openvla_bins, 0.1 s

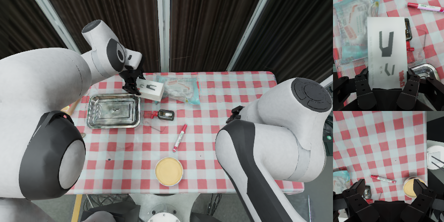R 199 80 623, -12 33 94, -19 92 -35, 85. L -115 -108 858, 35 46 81, -29 88 -38, 56. Camera 884, -1 -38 -92

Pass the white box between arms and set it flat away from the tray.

113 120 141 130 123 132 255 141 143 121 128 128 129 49
